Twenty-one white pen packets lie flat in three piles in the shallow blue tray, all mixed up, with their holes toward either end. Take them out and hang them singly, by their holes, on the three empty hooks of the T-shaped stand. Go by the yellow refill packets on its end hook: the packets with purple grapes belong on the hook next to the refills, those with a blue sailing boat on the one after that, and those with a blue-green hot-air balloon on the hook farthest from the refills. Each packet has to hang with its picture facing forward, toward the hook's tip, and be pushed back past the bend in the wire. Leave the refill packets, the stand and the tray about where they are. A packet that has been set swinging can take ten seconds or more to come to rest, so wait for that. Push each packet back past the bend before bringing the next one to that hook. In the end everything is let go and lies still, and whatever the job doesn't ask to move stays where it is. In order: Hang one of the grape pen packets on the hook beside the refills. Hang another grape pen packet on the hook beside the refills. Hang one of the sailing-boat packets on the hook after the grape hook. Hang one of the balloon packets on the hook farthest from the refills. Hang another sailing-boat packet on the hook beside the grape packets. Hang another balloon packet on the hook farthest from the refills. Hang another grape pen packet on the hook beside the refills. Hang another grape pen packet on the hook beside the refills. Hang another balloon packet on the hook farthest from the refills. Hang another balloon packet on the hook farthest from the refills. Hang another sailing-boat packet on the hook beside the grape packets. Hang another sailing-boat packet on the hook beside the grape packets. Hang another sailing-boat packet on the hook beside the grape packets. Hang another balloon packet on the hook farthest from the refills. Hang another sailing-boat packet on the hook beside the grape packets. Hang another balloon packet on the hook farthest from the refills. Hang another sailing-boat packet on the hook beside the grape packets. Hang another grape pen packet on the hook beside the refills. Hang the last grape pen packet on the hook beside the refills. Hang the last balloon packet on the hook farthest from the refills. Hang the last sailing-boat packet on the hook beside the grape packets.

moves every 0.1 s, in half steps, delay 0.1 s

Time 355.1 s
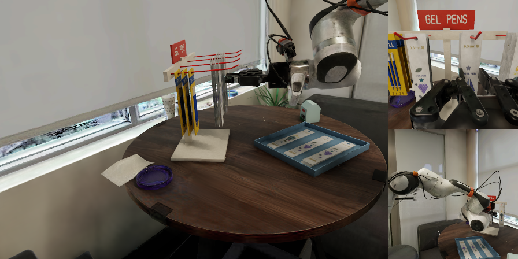C523 R520540448402499518518501598032e638486345

R500500497500500500515
R529500492500500500515
R558500487500500500509
R582504478504492486500
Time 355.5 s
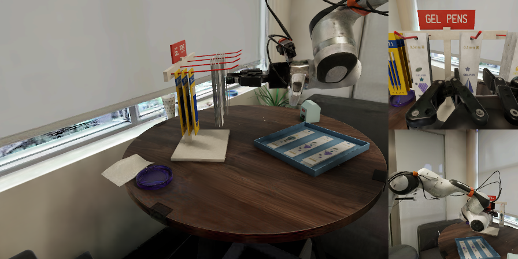C523 R522541448402500518518501598047e639485344

R596506467512484473500
R599504457515478465500
R597504451515476460500
R590508446513476459500
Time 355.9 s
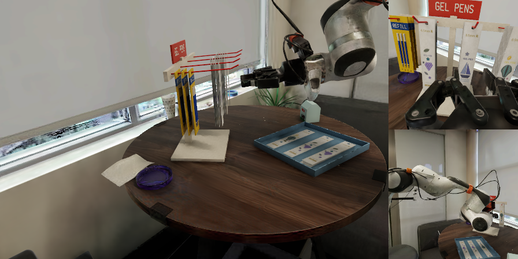C523 R533543445401513510509491599047e644483342

R587514446515476458500
R585518446515476458500
R583520447515476458500
R581522448513476459500
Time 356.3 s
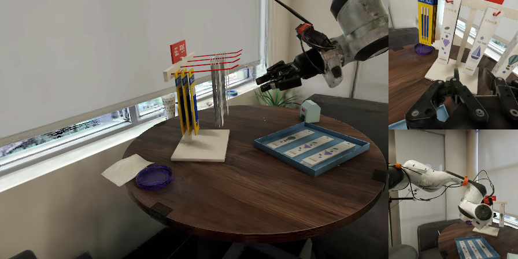C523 R545547439407535498491480598047e650480338

R581522451515476460500
R581522451516476459500
R581522451516476459500
R578522451516478459500
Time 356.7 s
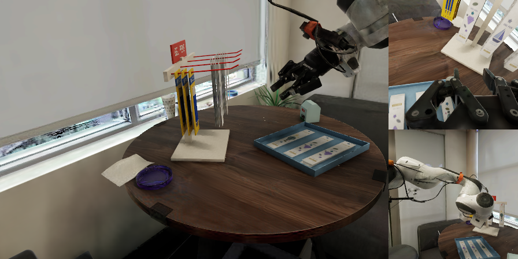C523 R556552432418557490471475592047e653478334

R577522452516478459500
R577524452516478459500
R574524452518478458500
R568526451519478459500
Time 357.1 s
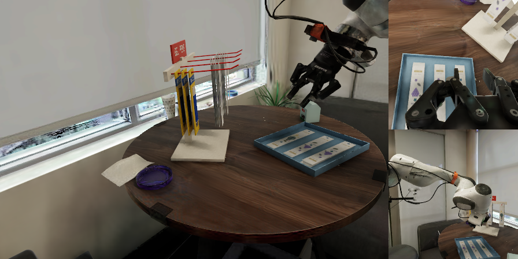C523 R568558426436575485452476584047e657476330

R563528450519476459500
R560530450519476459500
R558532451519476459500
R555536454520476461500
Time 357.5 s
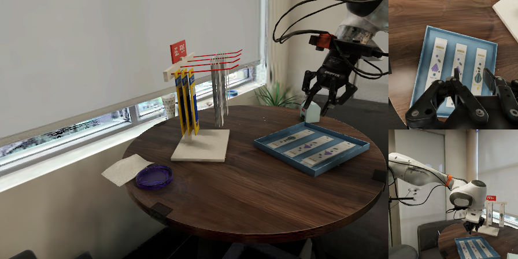C523 R579565421458589486435481574047e659475326

R552538453520476461500
R546544458522478460500
R538546465523480464500
R521534475519484475500
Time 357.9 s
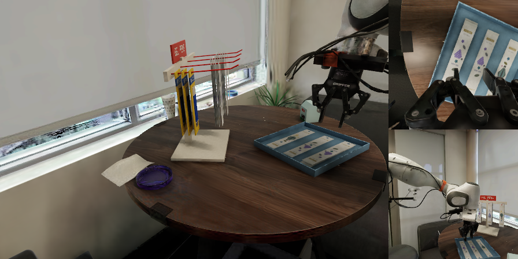C523 R588573415482598489422493562047e660475323

R510530487519486479500
R503526495518486481500
R496518498517490486500
R487508503513446494500
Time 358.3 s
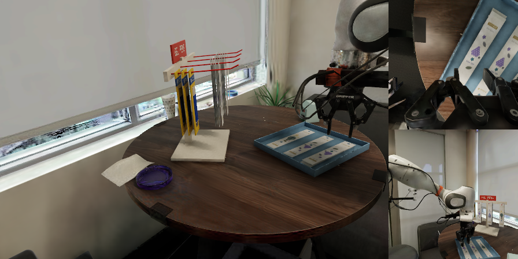C523 R593579412498600494416502554047e660474322

R484502505511408501500
R483498508508414507500
R483496511506396508500
R485496510506382508500
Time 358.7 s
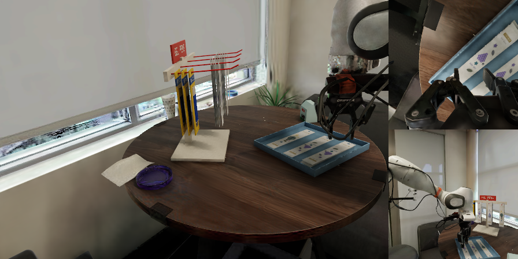C523 R593581411503600497402503520047e659474321

R486496511506404508500
R486496511505392509500
R486496511505380509500
R483496511506400508500
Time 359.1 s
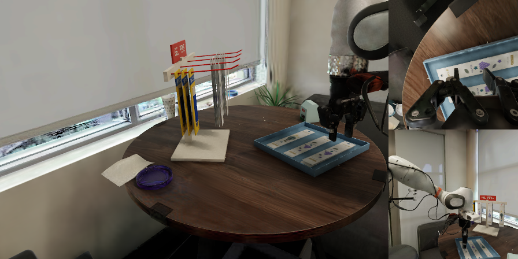C523 R593581411503600497406501467047e660474321

R483496511506390508500
R483496511506378508500
R483496511506402508500
R484494512505392509500
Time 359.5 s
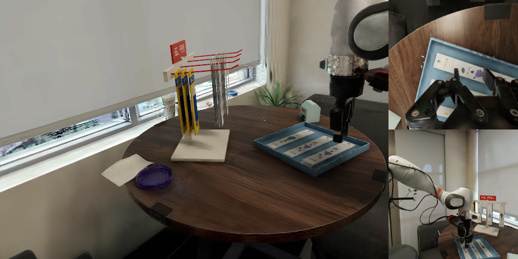C523 R593581410503600497438500421047e660474322

R484494512505380509500
R484494512506400508500
R484494512506390508500
R483494511506378508500
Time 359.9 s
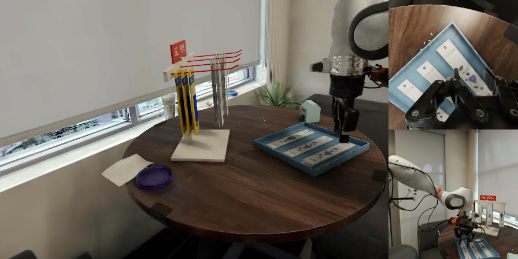C523 R593581410503600497488498401047e660475322

R483494511506402508500
R483502511506432508500
R484510512505458506500
R484516512506470508500
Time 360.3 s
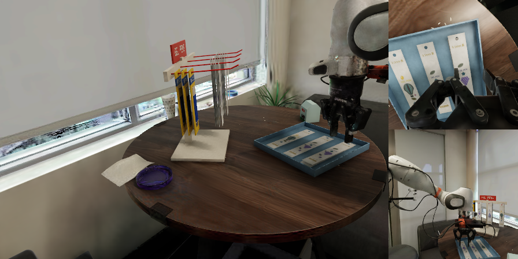C523 R593581410503600498533497406047e660475322

R483518514506478508500
R483518514506480508500
R480516513506482508500
R480512513506484508500
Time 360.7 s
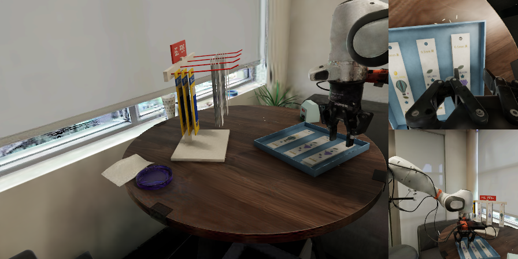C523 R593584410503600497543496410047e659475323

R480506513506488508500
R480502513506492508500
R481498515507496509500
R481496515507496509500
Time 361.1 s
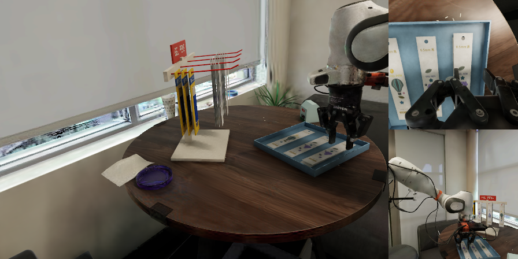C523 R593586410504600497547496412047e658475324

R482494512507498509500
R482494512506498508500
R485494507505498506500
R490496503
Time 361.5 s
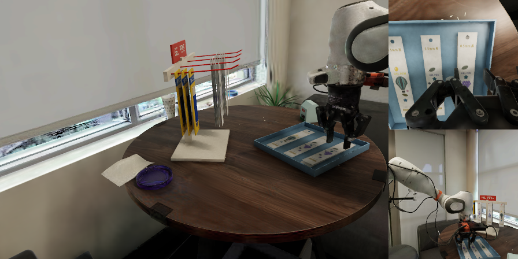C523 R592586411502600499548499412047e658475324

R496496501
R499498498
hold
R500498497
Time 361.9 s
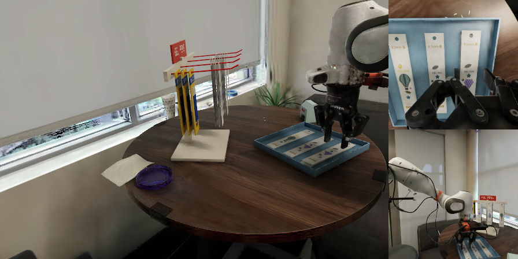C523 R591586412500600501549500413047e659475324

R499498496
R499498496
R499498496
hold
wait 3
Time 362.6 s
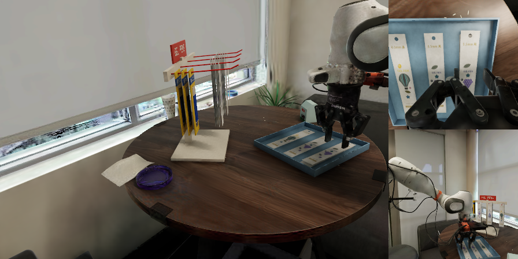C523 R591586412500600501549500413047e659475323

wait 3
R500506500
R501512502
R500518503
R499522506
R499524506
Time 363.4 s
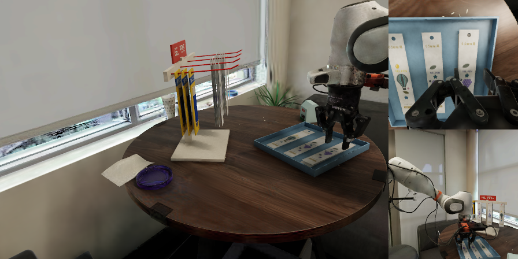C523 R591587411500600500549500413047e659475323

R499524508
R499520508
R499516511
R499512511
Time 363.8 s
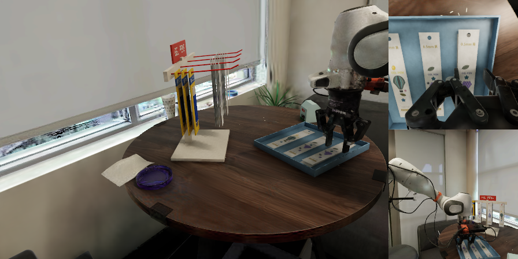C523 R591589411500600500549500413047e659475324

R499508511
R499508511
R499508511
R499508511
R499506508
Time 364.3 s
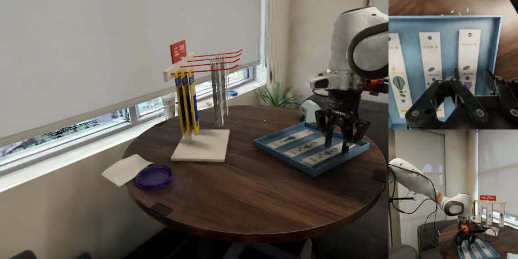C523 R591589411500600500549500413047e658475324

R501502507
R499498506
R499496506
R499494506
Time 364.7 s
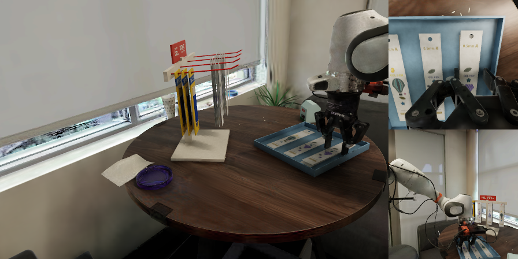C523 R591590412500600500549500413047e658475325

R500496503
hold
hold
hold
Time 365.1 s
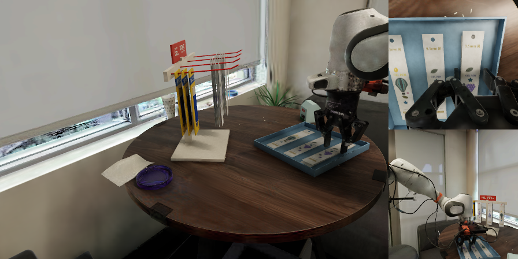C523 R591590412500600501549501413047e657475325

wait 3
R500500497500500500460
R500500497500500500460
R500500497500500500460
R500500497500500500465
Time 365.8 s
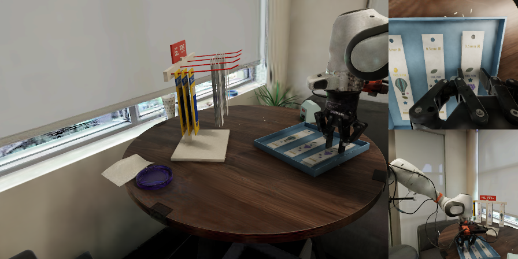C523 R591590412500600501549501413033e657475325

R500500497500500500468
R500500497500500500468
R500470497500500500468
R500438497
R500418497500516500490
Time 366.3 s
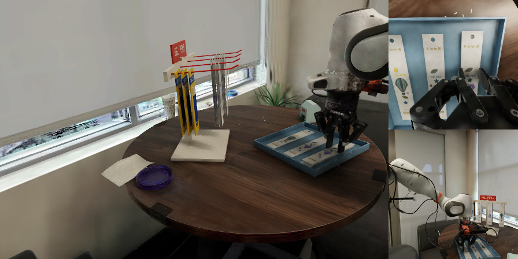C523 R591589412500600501549501413032e658475325

R502408496501532502490
R503432495500578500490
R505458493500618500490
R505482493499638498490
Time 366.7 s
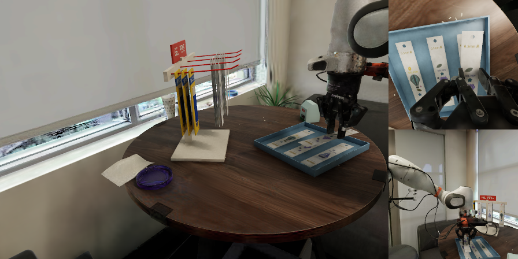C523 R591578413499600501529501404032e660475322

R505494493499610498490
R503498495499618498490
R503498495497626500490
R503498495499604498490
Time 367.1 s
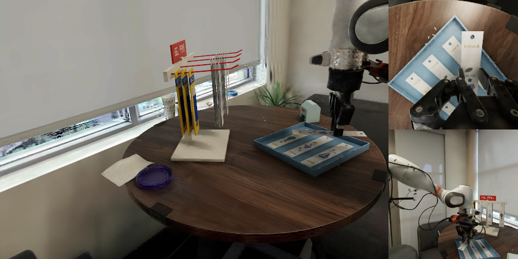C523 R591577413499600500470500405032e661474321

R503498495499612498490
R503498495499624498490
R503498495499600498490
R503498495499612498490
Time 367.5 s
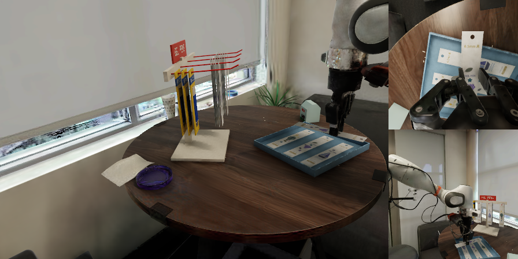C523 R591577413499600500423499436032e661474321

R503498495497624500490
R503498495499602498490
R503500495499612498490
R503500495499624498490
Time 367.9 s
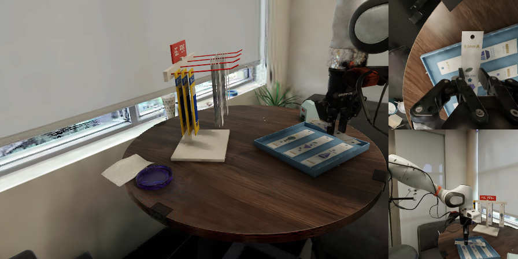C523 R591577413499600500401499485032e660474321

R505500493499602498490
R505500493497612500490
R505500493497622500490
R505500493499600498490
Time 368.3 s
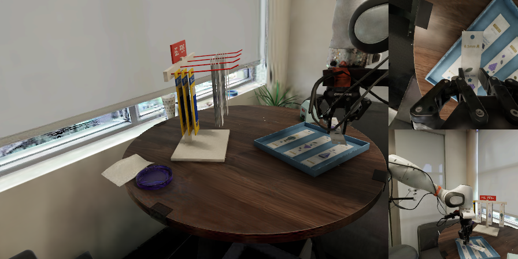C523 R591577413498600500408499539032e660474321

R504500492499610498490
R492472493493588513490
R482444494488570527490
R467422500487550538490
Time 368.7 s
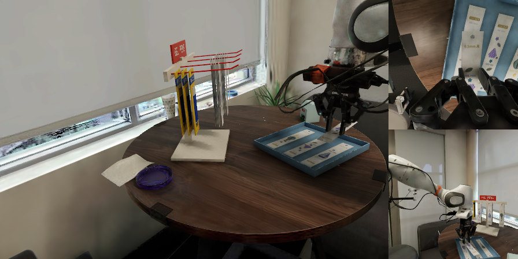C523 R589576413495600499438498578032e660474320

R457410504489540544490
R448414505489536544490
R440420504488534546490
R432430508488534546490
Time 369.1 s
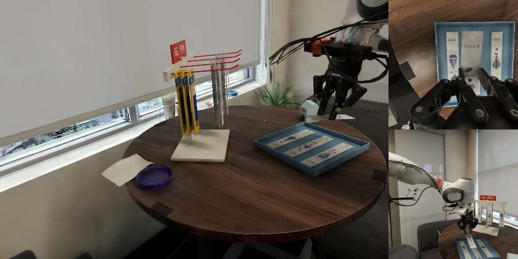C523 R582564414472596495455491589032e663474317

R426436513489534547490
R423440515490534546490
R420444515490532546490
R419446513490532546490
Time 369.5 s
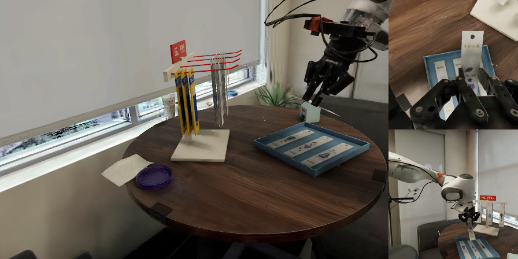C523 R570553415448585496472488595032e664474316

R419448513489530547490
R420454515489530547490
R421462516489530544490
R447484514492522529490
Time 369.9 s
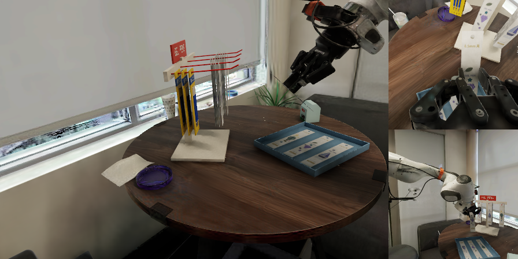C523 R556543417427569500489489599032e664474317

R450492511493522526490
R452494513493522526490
R452492513493520526490
R457498511493520526490
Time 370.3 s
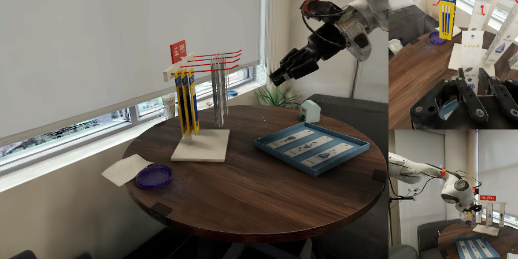C523 R547538419417555505501492600032e662474318

R463502511493518523490
R470506511493518521490
R477508510494516515490
R483510508496512511490
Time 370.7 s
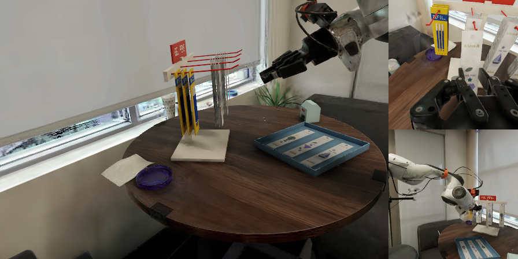C523 R540536420410543510509496599032e661474319

R485510507496512508490
R485510507496512511490
R483510508496512511490
R483512508496512511490
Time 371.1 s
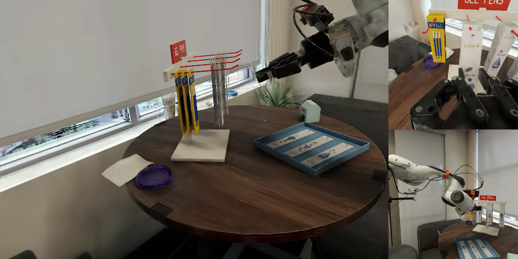C523 R538535420408536514514499599032e659474320

R488514507497508505490
R494514505497506500490
R497512505
R499510506
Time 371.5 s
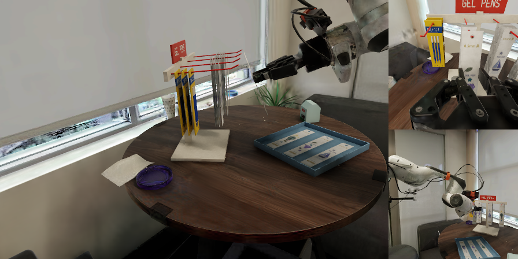C523 R536536421407533515516500599032e659474321

R499510506
R499512506
R498510504
R500508503
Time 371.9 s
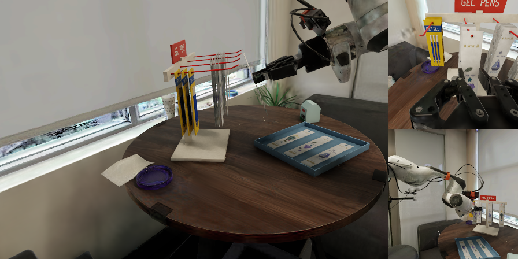C523 R536536421407533516517500598032e658475321

hold
hold
hold
hold
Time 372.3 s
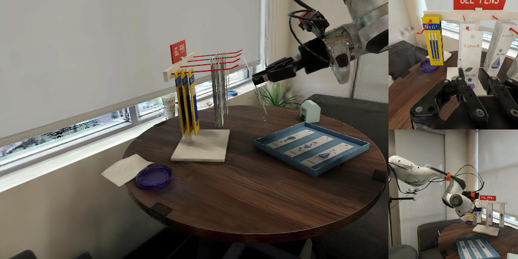C523 R536537421408534517518500598032e658475321

hold
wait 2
R493500501
R487500503
R487500503
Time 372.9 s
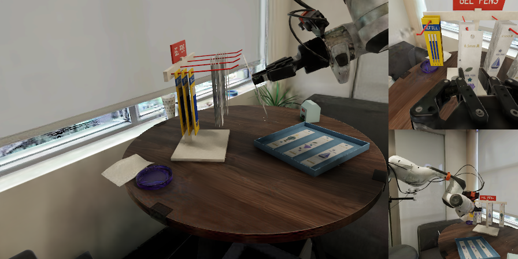C523 R535537421407534517518501598032e658475322

R490502503
R494502502
R497502502
hold
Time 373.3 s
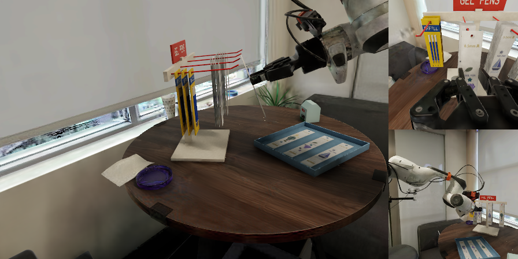C523 R534537422407534517518501598032e657475322

hold
R497500500
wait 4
R497500500
hold
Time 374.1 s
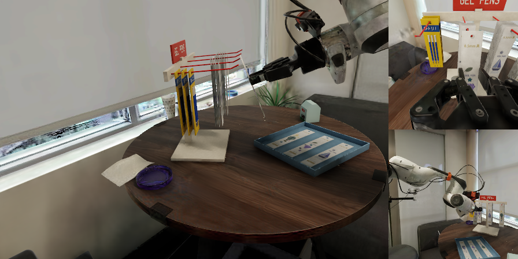C523 R534537422408534517518501598032e657475322

hold
R498500501
R497500502
R497500502
R494502502
R492504503
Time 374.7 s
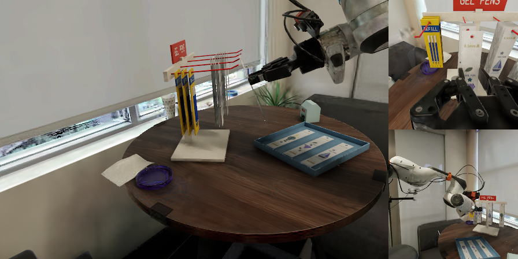C523 R533537422408534517518501598032e656475323

R491504502
R491504502
R494504502
R497502502
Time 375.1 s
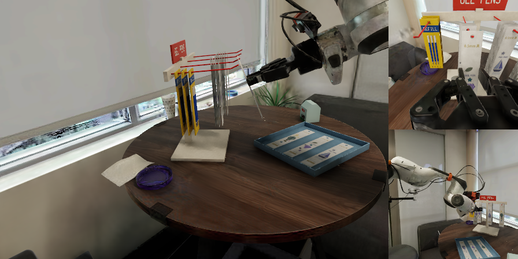C523 R532538422408534517518501598032e655475323

hold
hold
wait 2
R493502501502500503490
R484506502
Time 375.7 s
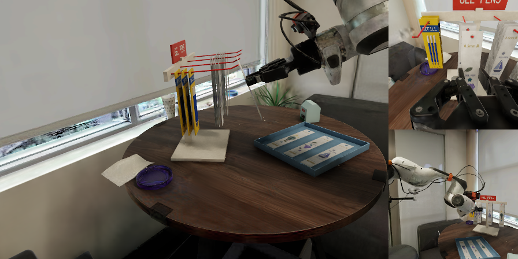C523 R532538422407534517519502598032e655475324

R472510504504500515490
R464514506506500523490
R452514507509498531490
R451510508510496533490
